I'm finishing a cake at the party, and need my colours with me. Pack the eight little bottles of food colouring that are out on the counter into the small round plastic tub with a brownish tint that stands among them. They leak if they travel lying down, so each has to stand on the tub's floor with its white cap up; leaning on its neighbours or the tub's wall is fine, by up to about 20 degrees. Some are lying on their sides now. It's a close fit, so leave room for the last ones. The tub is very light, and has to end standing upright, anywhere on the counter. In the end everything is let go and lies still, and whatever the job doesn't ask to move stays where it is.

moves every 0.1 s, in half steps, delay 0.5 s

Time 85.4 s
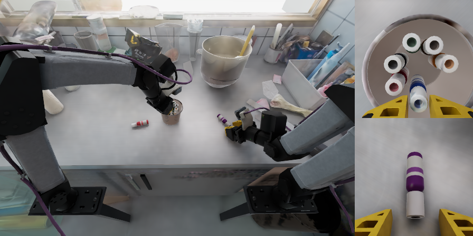C552 R556633342453553571584501555040 L487615350524593526575499434015

hold
hold
hold
hold
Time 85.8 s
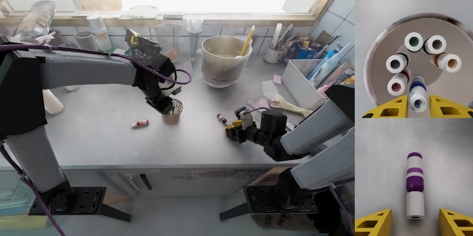C552 R556632342453553571584500555040 L486615351524593526574499433015

R500500500500500500468 L500498500500500500514
R500500500500500500468 L500498500500500500508
R500500500500500500483 L500496500500498500505
R500498500500500500494
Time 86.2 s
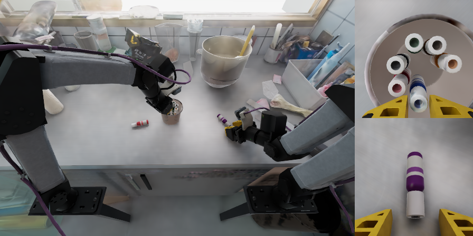C552 R556633342453553571584501555040 L486615351525593526574499432015

R500490500500500500494 L498482501
R498480501500500500494 L498468501
R498452501 L497432499
R499434498 L500400500
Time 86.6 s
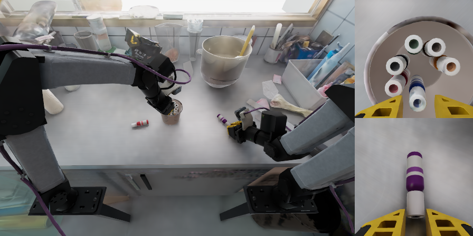C552 R556633342453553571584501555015 L487615351525593526574499432024

R492418493498486483490 L472400493509512487504
R482422486491470464490 L441422480515526475500
R470440479485460447490 L397466466518536469511
R464456471484454439490 L388492470525544464509
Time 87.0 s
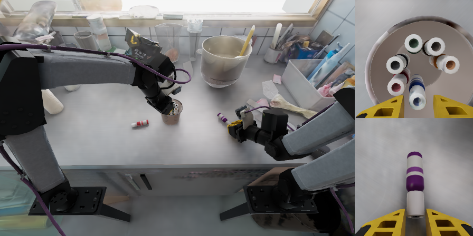C552 R556630343453552572584500555015 L487614351525593526574499432023

R461476466483454433490 L397518475529550459511
R463480469486456431490 L406528477534554457507
R458476478493456430490 L421546479536556456500
R456480488494456429490 L430558480538558455500
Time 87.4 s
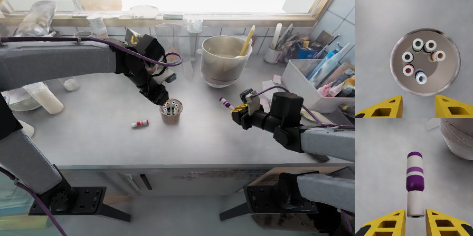C552 R554608347451546574579488560015 L480600349534589530570497429028

R454488491496458428490 L455566484539556457500
R453492494499458429490 L474570488537552457500
R450496498501458428490 L497564490528546466500
R451498499503458429490 L509548491524538473500
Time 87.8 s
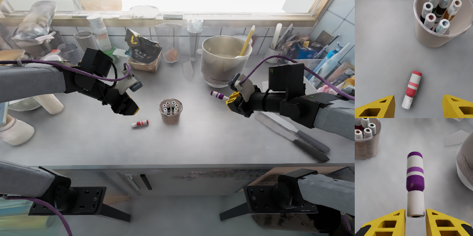C552 R544594345448559562555468577015 L455605344553579531559492420040

R448502503505458428490 L516520497519526480500
R450506502505458428490 L515508495513518485500
R449512505505456428490 L514504493504512489500
R452518506507456428490 L511508490497508490500
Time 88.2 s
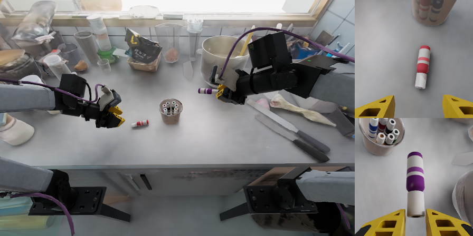C552 R532585345453572551522453586015 L443618341571564529542494410040

R454526507506456426490 L510512488493504490500
R456530506508456425490 L508514489491504491500
R461534506508454425490 L505514488490502494500
R464538504508454425490 L505508491494502496500
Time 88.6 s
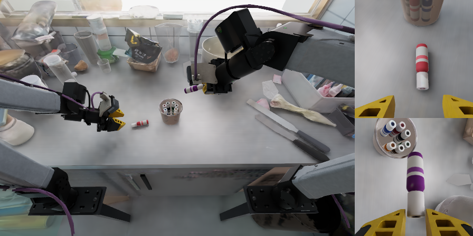C552 R519579346462581545486447584015 L443621341578556527532502405040

R470542503509454422490 L502502495
R475546503509454422490 L502502495
R482554504508452420490 L500504496
R489556505508452420490 L500504496
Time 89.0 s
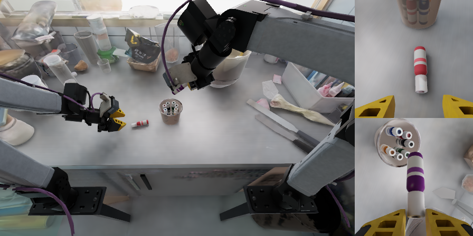C552 R506577347475587543452450572015 L444621341580554526530502405040

R500558504507456423490 L499502498
R506556504509458427490 L499502498
R514550502505466437490
R517544503505474446490
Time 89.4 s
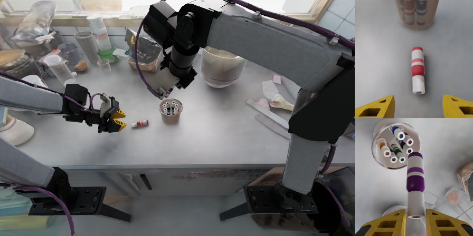C552 R495578348488588545424462554015 L444622340581553525529500404040

R520536504502484459490
R520534504502492468490
R519532502500496473490
R516534501499498476490
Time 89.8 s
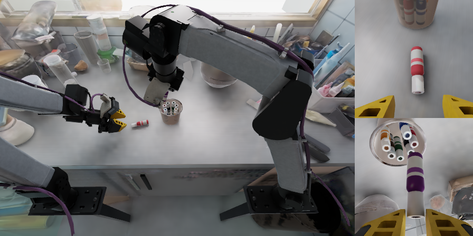C552 R490582349500587549407482533015 L444622340581553525529500404040

R516534501498498477490
R515534499498498479490
R513530500498500481490
R509520500498500487490
